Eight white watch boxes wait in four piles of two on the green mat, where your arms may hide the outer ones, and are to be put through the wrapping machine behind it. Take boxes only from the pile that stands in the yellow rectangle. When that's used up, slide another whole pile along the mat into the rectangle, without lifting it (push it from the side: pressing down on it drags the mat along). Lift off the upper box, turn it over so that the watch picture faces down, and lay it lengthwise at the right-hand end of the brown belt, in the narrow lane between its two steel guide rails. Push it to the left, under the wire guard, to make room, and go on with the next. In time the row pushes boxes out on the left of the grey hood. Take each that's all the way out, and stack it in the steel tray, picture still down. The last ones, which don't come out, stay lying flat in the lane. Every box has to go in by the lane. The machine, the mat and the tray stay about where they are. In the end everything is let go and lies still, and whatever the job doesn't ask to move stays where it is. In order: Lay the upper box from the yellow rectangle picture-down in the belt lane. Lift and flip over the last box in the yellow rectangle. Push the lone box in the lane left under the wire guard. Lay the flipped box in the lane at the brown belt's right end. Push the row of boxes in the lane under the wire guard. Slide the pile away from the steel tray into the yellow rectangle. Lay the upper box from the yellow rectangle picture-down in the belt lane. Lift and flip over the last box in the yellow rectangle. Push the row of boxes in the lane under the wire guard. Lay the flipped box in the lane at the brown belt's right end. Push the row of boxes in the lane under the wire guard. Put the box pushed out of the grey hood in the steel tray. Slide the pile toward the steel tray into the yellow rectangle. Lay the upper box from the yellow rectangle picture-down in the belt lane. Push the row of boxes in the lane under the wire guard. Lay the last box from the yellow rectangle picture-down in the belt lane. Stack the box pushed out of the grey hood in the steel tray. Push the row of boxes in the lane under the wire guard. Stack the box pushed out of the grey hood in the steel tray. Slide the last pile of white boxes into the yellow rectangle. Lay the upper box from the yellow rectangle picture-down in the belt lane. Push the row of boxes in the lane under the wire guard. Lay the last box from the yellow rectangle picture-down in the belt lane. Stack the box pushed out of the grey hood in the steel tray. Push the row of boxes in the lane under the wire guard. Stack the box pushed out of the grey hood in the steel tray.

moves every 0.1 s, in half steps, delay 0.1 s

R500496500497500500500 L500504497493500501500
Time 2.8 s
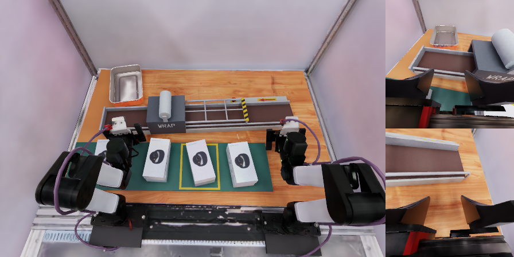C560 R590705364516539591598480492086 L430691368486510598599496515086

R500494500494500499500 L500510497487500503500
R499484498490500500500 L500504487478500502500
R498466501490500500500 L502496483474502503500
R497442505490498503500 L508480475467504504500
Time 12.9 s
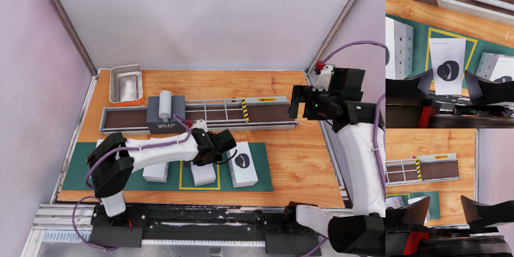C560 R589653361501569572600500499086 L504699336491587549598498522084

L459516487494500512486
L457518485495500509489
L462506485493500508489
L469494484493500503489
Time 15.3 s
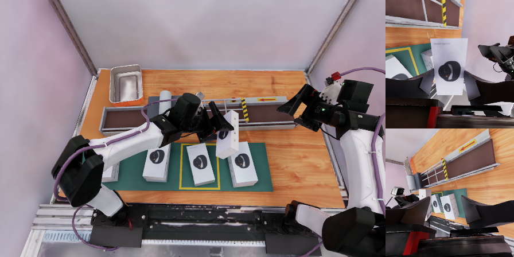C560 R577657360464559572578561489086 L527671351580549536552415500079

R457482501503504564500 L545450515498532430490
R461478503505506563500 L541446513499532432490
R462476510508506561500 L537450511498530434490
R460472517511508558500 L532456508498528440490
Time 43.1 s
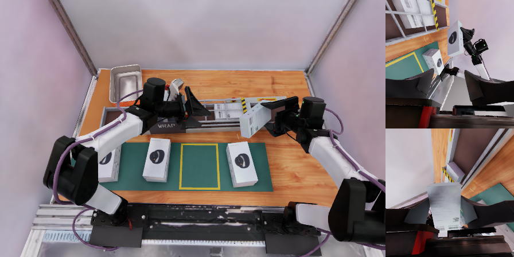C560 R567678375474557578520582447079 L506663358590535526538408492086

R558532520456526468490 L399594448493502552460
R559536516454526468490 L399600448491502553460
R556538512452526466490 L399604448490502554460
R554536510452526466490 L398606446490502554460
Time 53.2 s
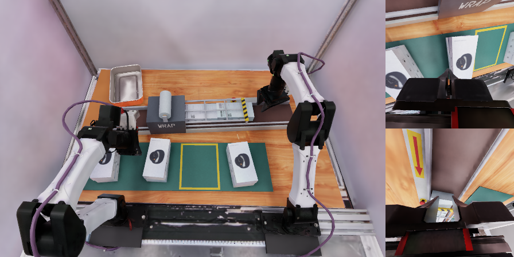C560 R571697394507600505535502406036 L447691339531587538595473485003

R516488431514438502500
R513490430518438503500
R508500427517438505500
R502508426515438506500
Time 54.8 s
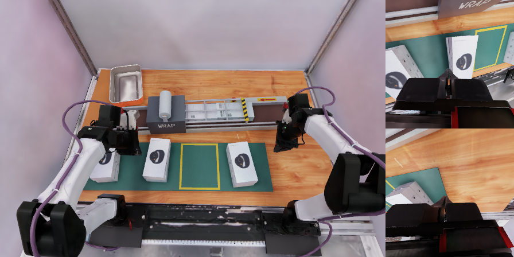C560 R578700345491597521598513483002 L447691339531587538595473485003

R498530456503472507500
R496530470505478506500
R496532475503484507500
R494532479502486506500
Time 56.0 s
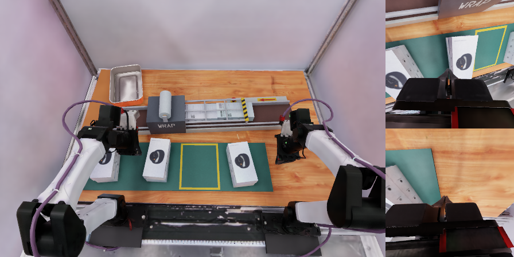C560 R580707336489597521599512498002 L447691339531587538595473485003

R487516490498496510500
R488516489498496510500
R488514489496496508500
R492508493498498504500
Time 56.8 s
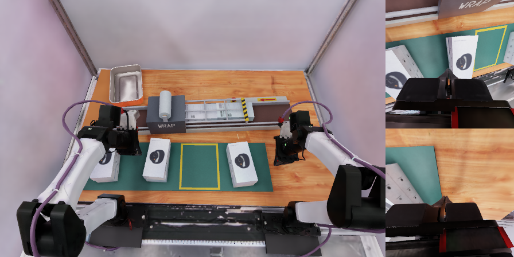C560 R579709335485597521599515499002 L447691339531587538595473485003

R500502497
R500502497
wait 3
R497514497 L502518512502500499500
R495526497497504500500 L502536522504500499500
R493534495497502500500 L502560522
R493532501 L498584514498500501500
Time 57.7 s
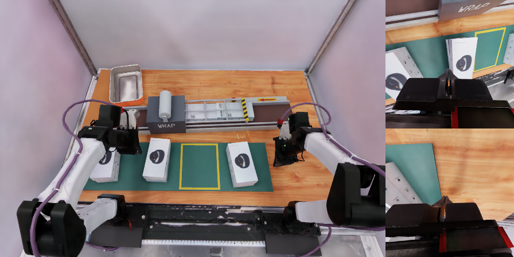C560 R579711334485597519599515499002 L447692340531586539595473484003

R495524507 L498592501493500501500
R498520510504500499500 L499588498493498501500
R500516510 L500576497496496501500
R500516510 L501566494496494501500
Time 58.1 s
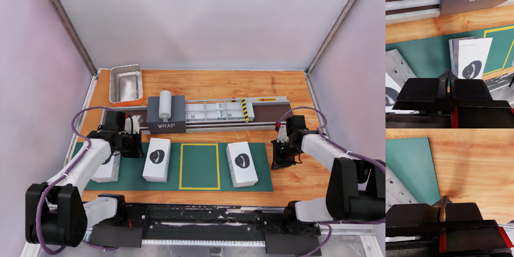C560 R578715333485597517599516499002 L447703340531588536595473485003

R500516513 L507546497498494501500
R501518514507500499500 L513534497501494502500
R500518513507500499500 L520520499504496502500
R500518513 L521514501505496503500
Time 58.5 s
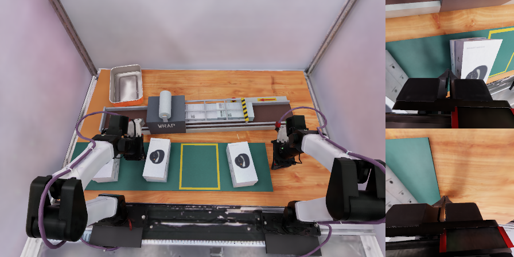C560 R578715333485597517599516499002 L449708340531588536595471487003

R496516511 L521510501505492503500
R492516512 L522508502505490503500
R493516511 L534508504504490499500
R493516511 L538508505503490497500
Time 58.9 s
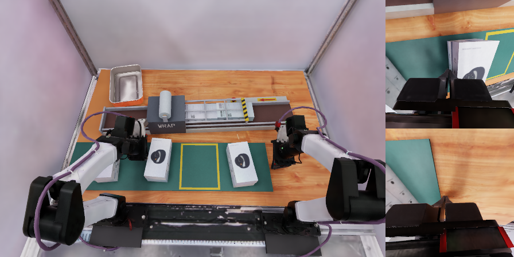C560 R578715334484597518599516499002 L452708341529588539596473488002

R495516507 L542508502503488497500
R497516505 L548508500502490499500
R497516505 L552508494502492499500
R498516504 L551508493502492499500
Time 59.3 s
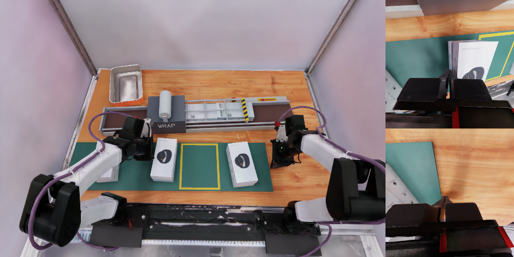C560 R577715334484597519599516499002 L458707340528587540596474490002

R498516504 L536510497500492497500
R498516504 L532512495500494497500
R498516504 L529514495
R498516504 L532514492
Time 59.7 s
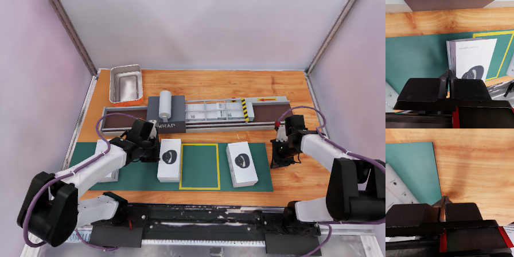C560 R577715335484597519599516499002 L463707339527587541596474492002

R498516504 L532514492499500498500
R498516504 L528514493
R498516504 L523514494499502498500
R500510503 L522512495499502498505
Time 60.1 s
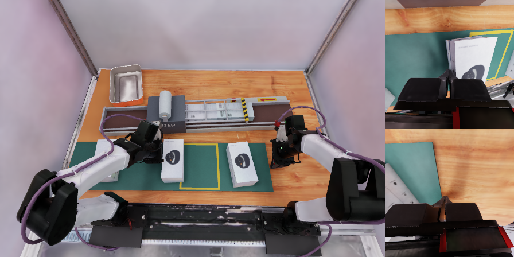C560 R577715335484597519599516499002 L466708338526587541596475492002

R503506503 L519510498499502496505
R503500503 L517508499499502496505
R503500503 L517508499
R503500503 L517508499
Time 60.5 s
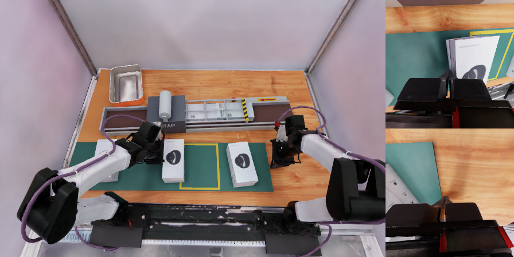C560 R577715335484597519599516499002 L466708338525588541597476492002

R503500503 L517508499
R503500503 L517506499
R503500503 L516504500501504494500
R503500503 L513504500
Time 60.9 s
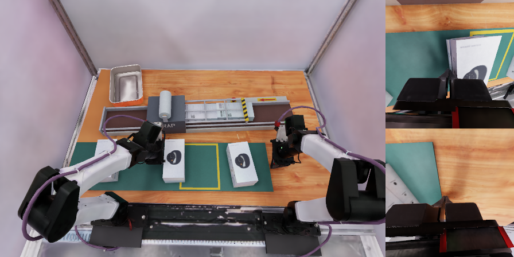C560 R577715335484597519599516499002 L467709338525588540597476492002

R503500503 L508502501
R503500503 L504502499
R503500503 L503502497
R503500503
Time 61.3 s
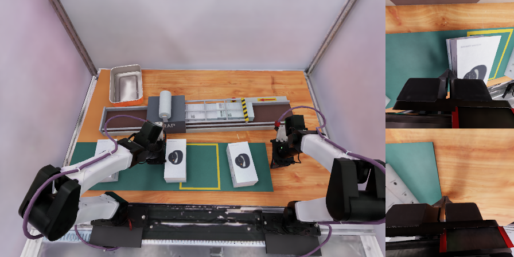C560 R577715335484597519599516499002 L468709338527587540596474492002

R503500503
R503500503 L499504498
R503500503 L496504498
R503500503 L497504497
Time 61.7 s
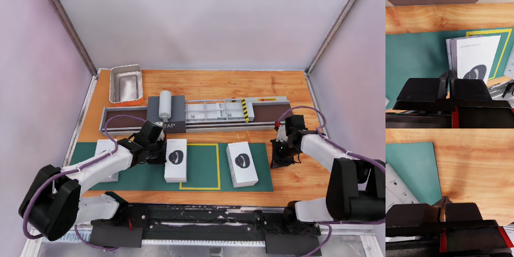C560 R577715335484597519599516499002 L469709338528587540596473491002

R505504506 L509504508501496502500
R505508509 L521506519503494500500
R502512506 L534508516503492500500
R500518503 L544506513503492500500
R500518503 L554496510504492499500
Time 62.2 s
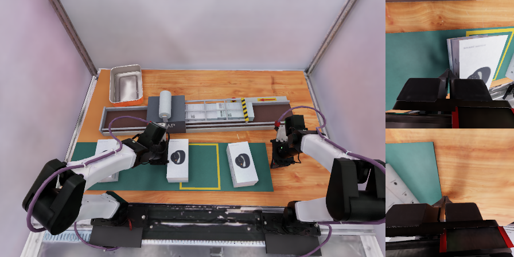C560 R577715335484597519599516499002 L471711338527588539596474492002

R503518503 L562488509504492499500
R503518503 L563486511504490499500
R501518504 L560486514506488501500
R501516504 L555484517506488501500
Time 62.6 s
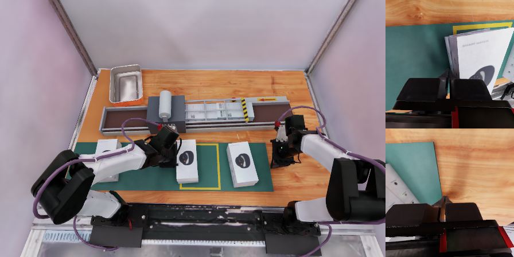C560 R577715335484597519599516499002 L480713335527588538596474490002

R503518503 L555484520506488501500
R503518503 L553484521507490502500
R503518503 L552484523507490502500
R503518503 L536484520507494502500
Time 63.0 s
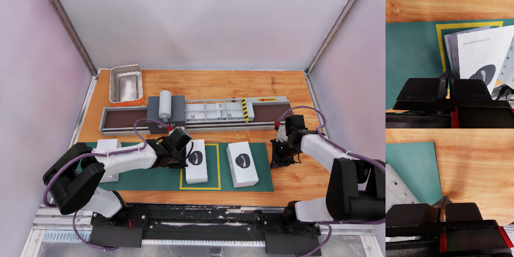C560 R577715335484597519599516499002 L489713334527589537596474491002

R503518503 L522486518507496502500
R503518503 L503486516507498502500
R501516504 L491486515505498503500
R502510496499500498500 L476484514505500503500
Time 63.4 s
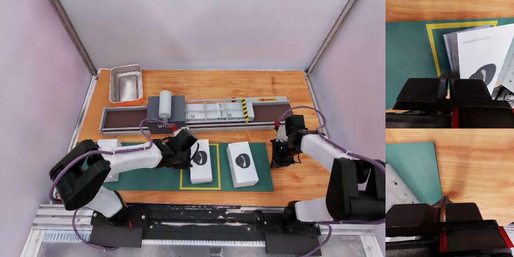C560 R577715335484597519599516499002 L492713334527589537596474491003

R501504489494500499500 L460484514505498503500
R502482486494500499500 L444474514504498505500
R502462483493500501500 L430466512503496507500
R498436491496502508500 L427452508502494512500
R496408511506504513500 L426448498498494517500
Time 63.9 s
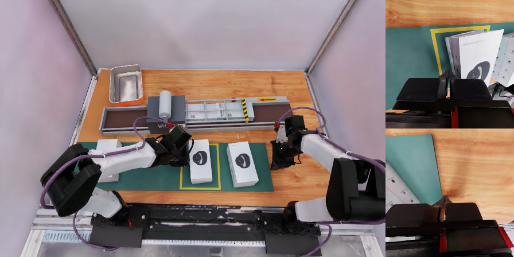C560 R577714332484598515599516498002 L490708336532586539595470491003

R492392538520510525540 L442436495497494515500
R491392543525514534540 L460422504500492510500
R490400539525518541540 L493414513506488498500
R488402536525520547540 L512416518510482487500
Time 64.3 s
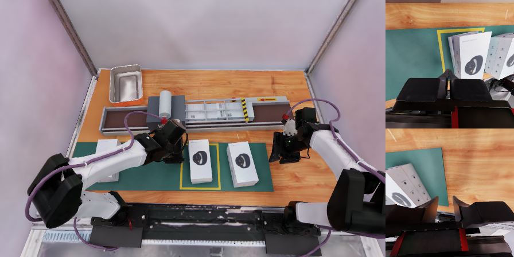C560 R577702336476594523596526494042 L487699336532586540595468492003

R488404536525522547540 L526436510509478482540
R488406536525520544527 L529450505506478482540
R486416534522516536506 L528458506509480485540
R487424528521514532500 L518462513508482488540
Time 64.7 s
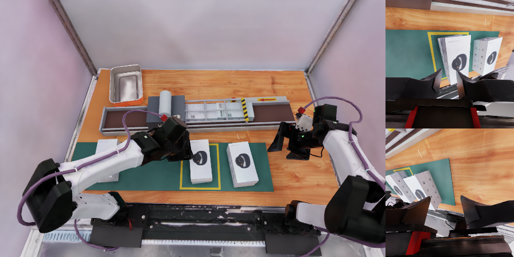C560 R578693340462586535588545486084 L493692335539582542591459496043

R490430526518514529500 L511466517509484492540
R493434523517514525500 L502470519510486497526
R496438524516512520500 L498472517512488498505
R495442522515508516500 L495474519511488501500
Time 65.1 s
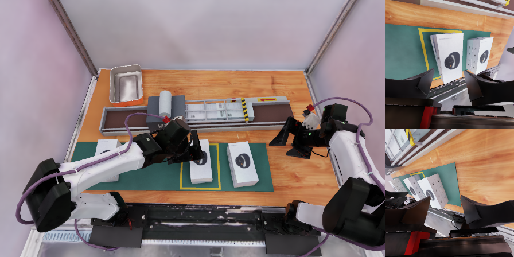C560 R577688343456579542581555482085 L497691334543580542588453498085

R499446521516508513500 L489476522511488501500
R501446520517508512500 L485478523511488504500
R505446519517508512500 L483478524511488504500
R504448520518508509500 L480480524511488507500
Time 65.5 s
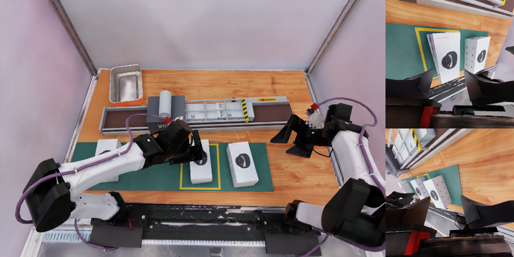C560 R578685344453576545577560480085 L498690333544579543588452498085

R502454519516504507500 L480480524511488507500
R498458517514502504500 L484482521509490505500
R500460516514502504500 L484488515507492505500
R500462516513502503500 L485498507502494506500
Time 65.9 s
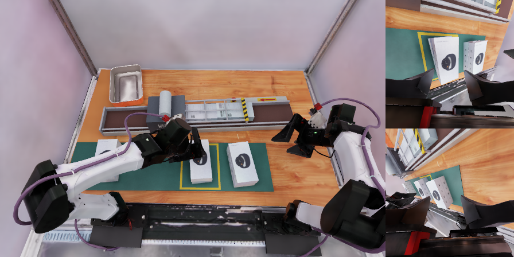C560 R578684344452574547575562479085 L498687336543577548588452499085

R500462516514502502500 L487506503499496506500
R501466514511500501500 L493506501
R501478507508500501500 L497504500
R501492504
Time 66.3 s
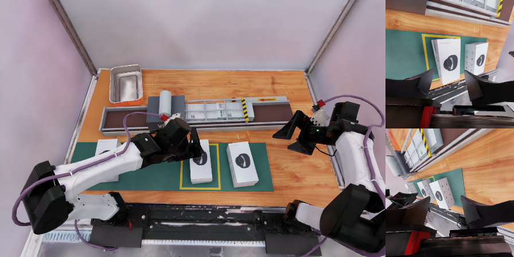C560 R578679346452571551575564482085 L496687336540577549589454500085

hold
R499506498
R500506497
R500506497
R500506497
R499506498
R499506498
R499506498
R500506497
R500506497
R500506497
R499504498
R499504498
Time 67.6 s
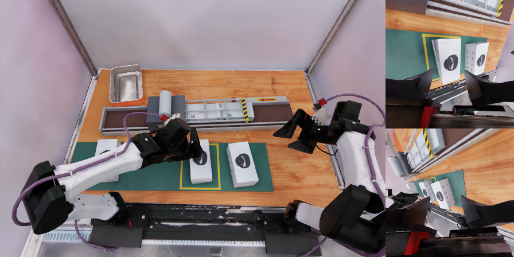C560 R578678346452570552574564482085 L496687336540578549589454500085

hold
hold
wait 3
L504510505501492504500
L505520509502482512500
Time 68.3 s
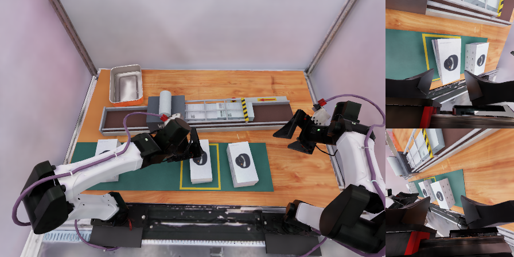C560 R578679346452571552574564482085 L496687336540578549589454500085

L513536507501484517500
L520544502502490522500
L511532501503494516500
L503516503503494510500
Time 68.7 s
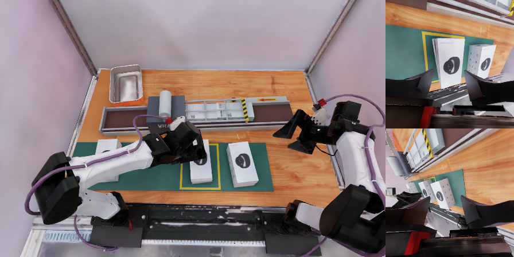C560 R578679346452571552574564482085 L499693336532581548592461505085

L496498508505494503500
L498492507507496502500
L497494505505498503500
L497494505
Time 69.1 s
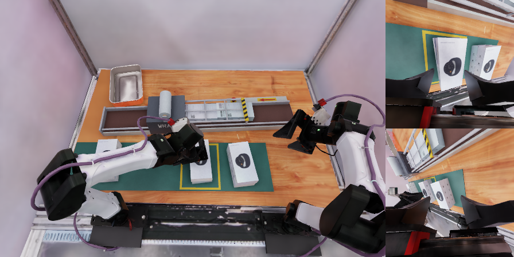C560 R578679346452571552574564482085 L499695336529582549593463506085

L497494503
L497496500
L497512497499498508500
L497524497498496514500
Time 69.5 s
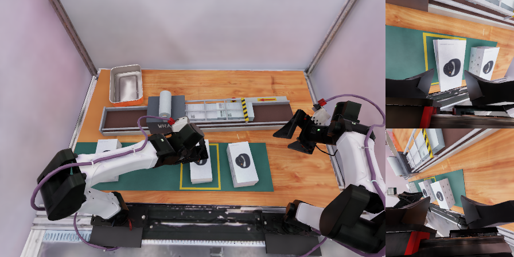C560 R578679346452571552574564482085 L499694337528581551593464506085

L501534494496496524500
L501542492494496533500
L498538491493498539500
L494532492494498543500
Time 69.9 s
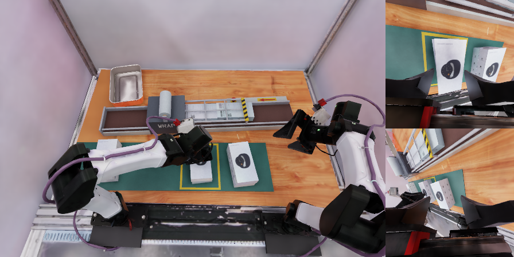C560 R578679346452571552575564482085 L502697337521583551596472506085

L484526493494498546500
L478524492493498549500
L478522495495500545500
L476520496496502539500
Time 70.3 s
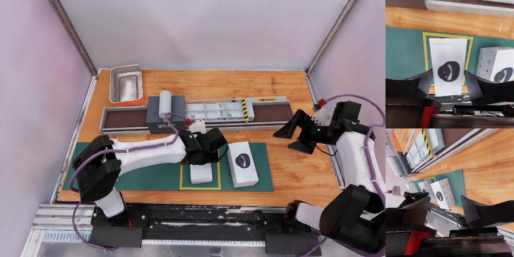C560 R578679346452571552575564482085 L504700337505587550599491506085

L468516495497502525482
L461512493497502515482
L460508491496502508486
L458510490496502508489
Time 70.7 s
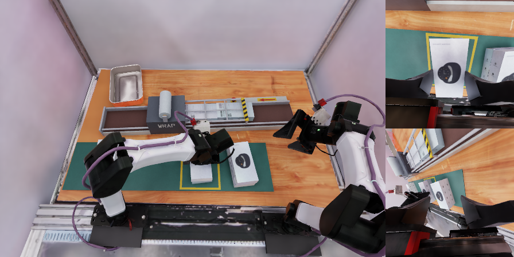C560 R578679346452571552575564482085 L503701337497587549600500505079

L464496488494500505489
L472484484493502503489
L481464489493502495490
L491446492496504488490
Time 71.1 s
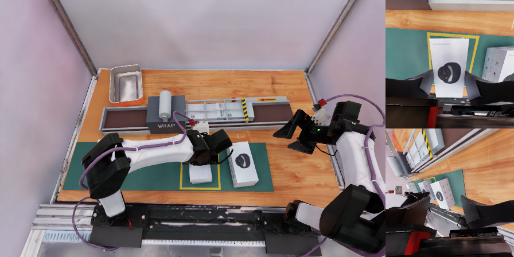C560 R578679346452571552575564482085 L502701336497587549600500505079

L502438496494506477490
L509440498493510469490
L524444504492514458490
L542446510493516449490
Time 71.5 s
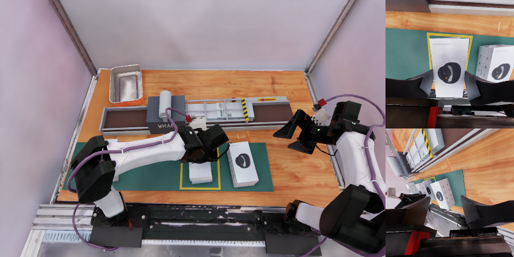C560 R578679346452571552575564482085 L503693336507587549599490504079

L553452514492518445490
L557458516490520444490
L561460518491522441490
L563456518491522438490
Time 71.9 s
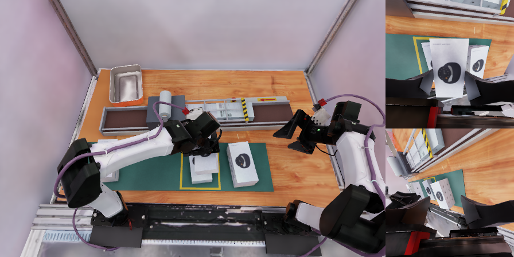C560 R578679346452571552575564482085 L509686340529584545594467501079

L566448518493522434490
L569438519495524430490
L566432518496526428490
L565428517498526427490
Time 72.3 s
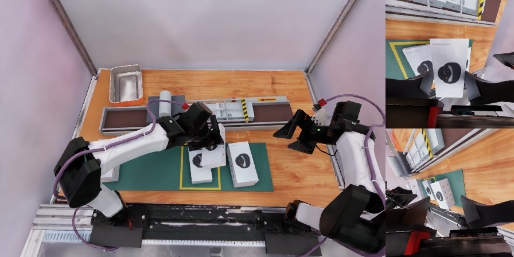C560 R578679346452571552575564482085 L516683345551576540583444499079

R498492507502504506500 L562424517498526427490
R494484515505506509500 L561424515497526426490
R485464530511512520500 L558426515497528426490
R477446542518516529500 L557432513495528427490
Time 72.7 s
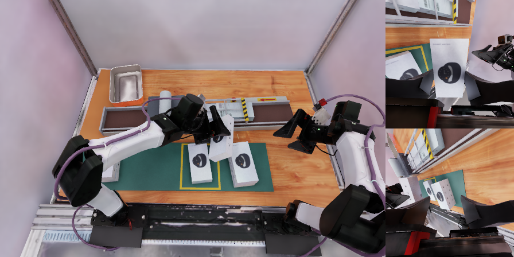C560 R578678347452570553573565480085 L523675349573558535564423496079

R469426551525520537500 L551440513495528430490
R466412556530524543500 L547440511495528430490
R460404555532524546500 L543438512495526430490
R457400555533522548500 L539436510496524431490
